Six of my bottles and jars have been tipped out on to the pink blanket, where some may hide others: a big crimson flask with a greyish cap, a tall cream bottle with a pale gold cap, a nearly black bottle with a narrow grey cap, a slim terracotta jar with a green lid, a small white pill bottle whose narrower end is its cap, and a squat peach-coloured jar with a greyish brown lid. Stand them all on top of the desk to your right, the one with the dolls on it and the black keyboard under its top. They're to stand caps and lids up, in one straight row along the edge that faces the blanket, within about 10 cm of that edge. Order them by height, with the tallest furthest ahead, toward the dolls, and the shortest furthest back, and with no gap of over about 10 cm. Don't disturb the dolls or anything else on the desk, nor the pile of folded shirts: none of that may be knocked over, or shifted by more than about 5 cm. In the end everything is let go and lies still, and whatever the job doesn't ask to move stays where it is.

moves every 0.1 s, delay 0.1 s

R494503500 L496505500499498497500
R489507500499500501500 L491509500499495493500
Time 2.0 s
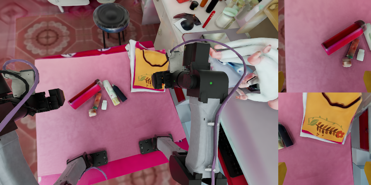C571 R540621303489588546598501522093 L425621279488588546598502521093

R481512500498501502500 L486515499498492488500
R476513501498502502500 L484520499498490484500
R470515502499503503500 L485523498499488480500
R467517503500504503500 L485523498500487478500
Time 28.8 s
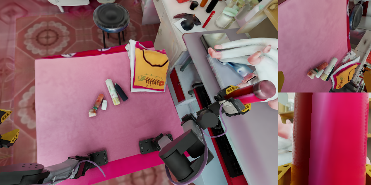C571 R620613286576451543549499413066 L386646260522566572511425565093

R505510502496502503490
R504510502496502503490
R504510502497501503490
R504510502497501503490
R504510502498501503490
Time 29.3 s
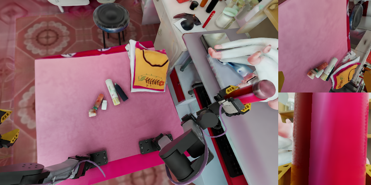C571 R620613286576451543548498412066 L386646260522566572511425565093

R504509502498501503490
R500500500500500500490
hold
hold
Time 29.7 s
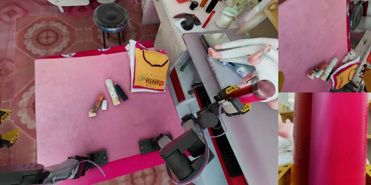C571 R620613286576450543548497412066 L386646260522566572511425565093

hold
R500500500500500500528
R500500500500500500528
R500500500500500500525
hold
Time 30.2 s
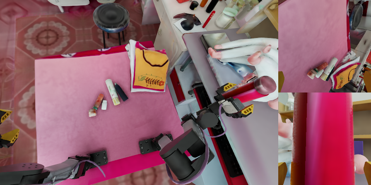C571 R620613286576451543548497412092 L386646260522566572511425565093

hold
hold
hold
R494497497
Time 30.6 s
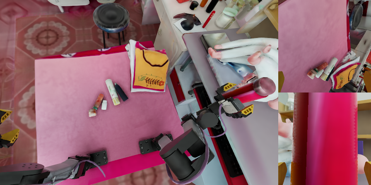C571 R620613286576451543548497412093 L386646260522566572511425565093

R489495494
R481491489
R474483484
R465482486500500498500
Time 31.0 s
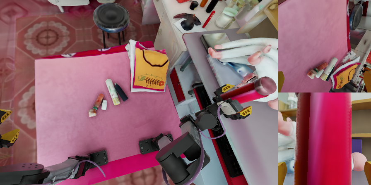C571 R616612283576451543548497412093 L386646260522566572511425565093

R461485490497500498500
R472494495496501500500
R474504501492501500500
R473513507488501501500
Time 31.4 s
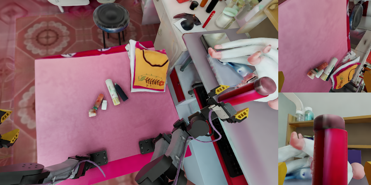C571 R604606280572447545550494414093 L386646260522566572511425565093

R463513509486500500500
R473506503490501499500
R476511504489501500494
R477519508486500501494
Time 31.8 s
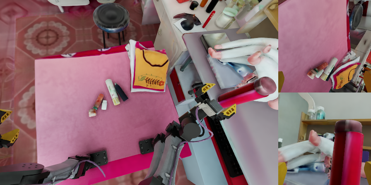C571 R592606282569449552553485416091 L386646260522566572511425565093

R468525515483497502500
R477518509487499501500
R480518508487499501487
R480521509486498502487
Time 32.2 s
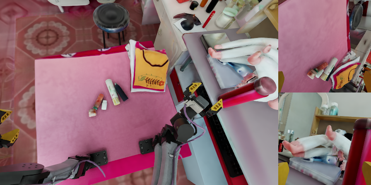C571 R581613288564459565560474424078 L386646260522566572511425565093

R475524513485495503492
R471525514485493504487
R472527514484493504487
R476523511486494504493
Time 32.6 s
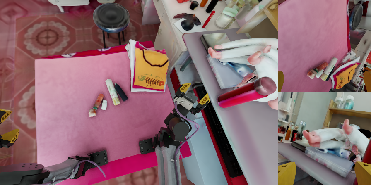C571 R571619293557470577569466436062 L386646260522566572511425565093

R476521508487494504493
R473519507487493504493
R474514506490493504500
R473512504490493504500
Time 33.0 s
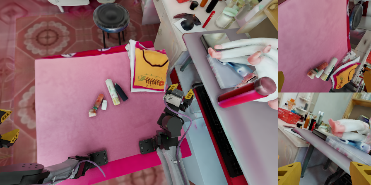C571 R559631298546487588577456454056 L386646260522566572511425565093

R472509503491493505500
R470507504492492506500
R470507503492493506500
R469508501493493506500
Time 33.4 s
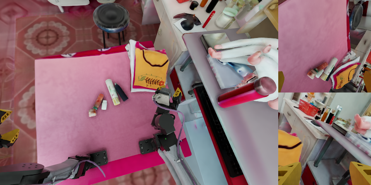C571 R549637300536499593581451468056 L386646260522566572511425565093

R466508500493493506500
R479500499497497506500
R481499498497497506500
R477500497498496506500
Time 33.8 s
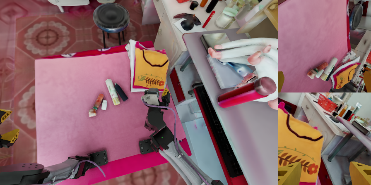C571 R538643300526509596583447482056 L386646260522566572511425565093

R468503496496493506500
R474501497498495506500
R476501497498497506500
R474501496498496507500
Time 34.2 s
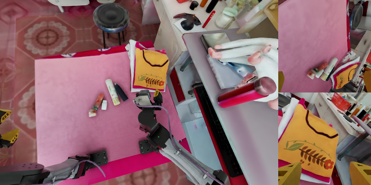C571 R527650299515518597583445497056 L386646260522566572511425565093

R466504495496494506500
R475499496498496507500
R474499496498497507500
R472501496496497507500
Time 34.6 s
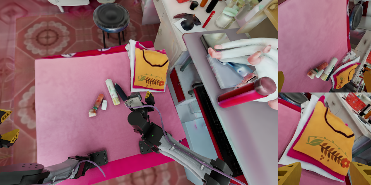C571 R518656297508525596582443509056 L386646260522566572511425565093

R463503495495495507500
R472499497496497507500
R471502497494497507500
R468503498491497507500
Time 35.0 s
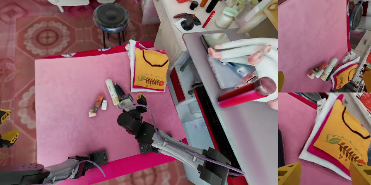C571 R508662295502534594579443520056 L386646260522566572511425565093

R459506498488496507500
R456511497484496507500
R457515496480497506500
R467511497483499506500
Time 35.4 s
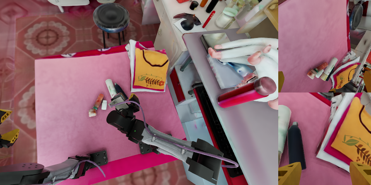C571 R498666295498547588578446531056 L386646260522566572511425565093

R470512496481501506500
R474512495480503505500
R477509496483503504500
R481509497482506504500
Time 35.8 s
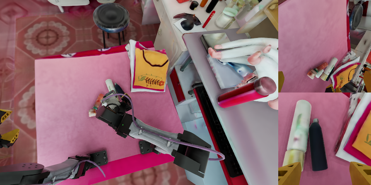C571 R488671294498564577579454541056 L386646260522566572511425565093

R486509496482507503500
R485508497482507503500
R489506498483509502500
R493505498484509502500
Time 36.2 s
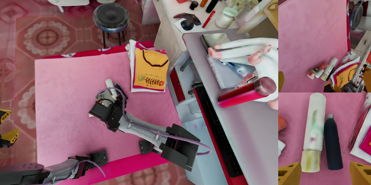C571 R484674294501574567580460544056 L386646260522566572511425565093

R494505497484510501500
R497504497487509501500
R497503497486510501500
R497503497484511501500
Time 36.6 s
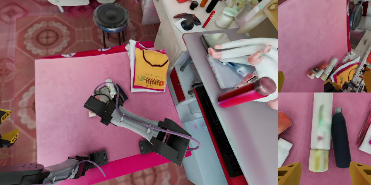C571 R482676294505582557583465543056 L386646260522566572511425565093

R497501497485511500500
R498501496486511500500
R501500494489508500500
R503499495493506500500
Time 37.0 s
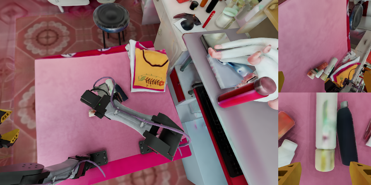C571 R480677294509589546587471541056 L386646260522566572511425565093

R503498497496505500500
R502497499497504500500
R501496500498504500500
R500496501499504501500
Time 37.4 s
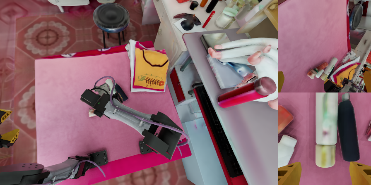C571 R481678293510590543587471540056 L386646260522566572511425565093

R499497501499503501500
hold
hold
hold
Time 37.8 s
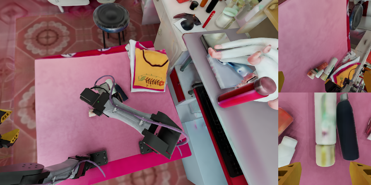C571 R481677293511590541588472538056 L386646260522566572511425565093

hold
hold
hold
R500512509
R500522515
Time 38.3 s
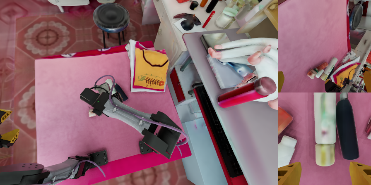C571 R481677293511591541588472538056 L386646260522566572511425565093

R499523515501500500500
R498524513
R499523510502497501500
R501524510501497500500
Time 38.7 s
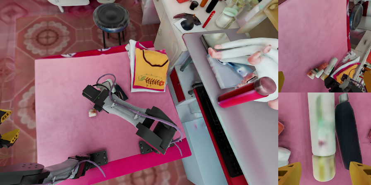C571 R481683297512591541589472535056 L386646260522566572511425565093

R501522509501497500500
R500518507501497500500
R500516504501496501500
R500515503501497500500
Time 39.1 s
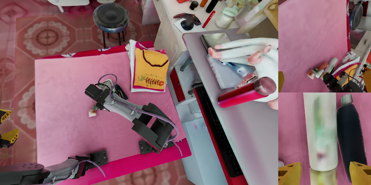C571 R482687300512590541590472534056 L386646260522566572511425565093

R501516503501497500500
R501516503500497500500
R502515503500497500500
R502513502500497499500
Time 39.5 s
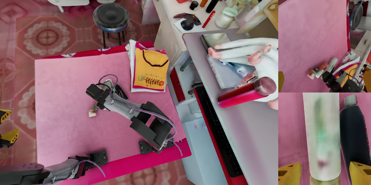C571 R482690301512590541590473534056 L386645260522566572511425565093

R502511500500497499500
R502509499500496499500
R502508499500497499500
R502508498500497499500
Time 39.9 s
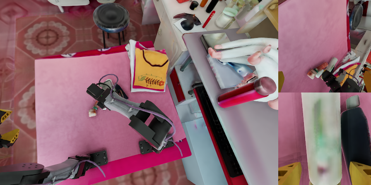C571 R482691302512590541590473535056 L386645260522566572511425565093

R502508498500497499500
R502507498
R501504499
hold
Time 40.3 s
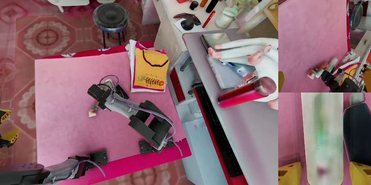C571 R482692301512590541589472537055 L386645260522566572511425565093

hold
hold
R500501500501500501460
R500501500501500501460
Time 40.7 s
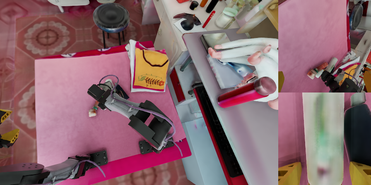C571 R482693301511590541588472537038 L386645260522566572511425565093

R500501500501500500463
R500501500500500500463
R500500500500500500463
hold
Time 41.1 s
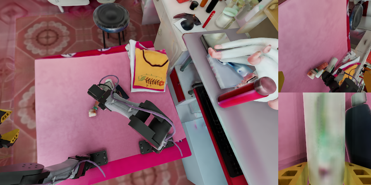C571 R482693301512590541588472537038 L386645260522566572511425565093

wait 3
R500490500
R500481500
R503466501501503503490
R504451502501506505490
R512435503502512511490
R515424506504518517490
R522424504505522520490
